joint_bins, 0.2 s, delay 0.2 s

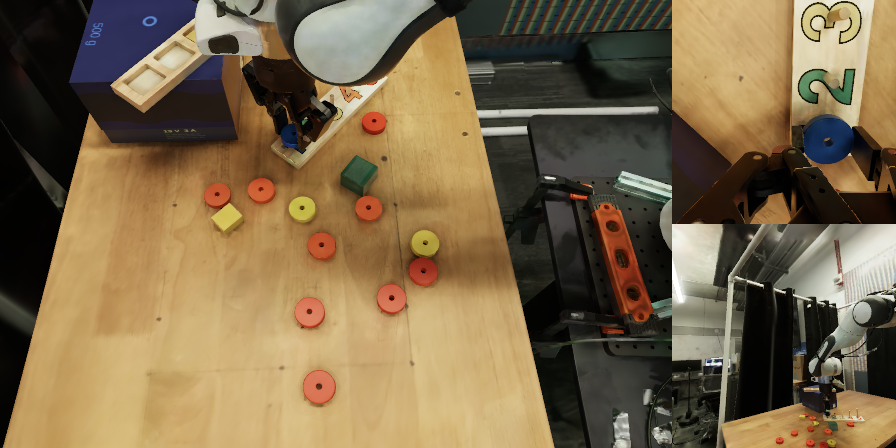R joints 5 25 -12 -109 8 134 -66, 626 -65 38, 0 0 -100, -81 59 0, 36. Camera 545 335 554, 2 -45 -89, -100 -6 0

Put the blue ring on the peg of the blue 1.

128 129 128 128 128 129 128 0
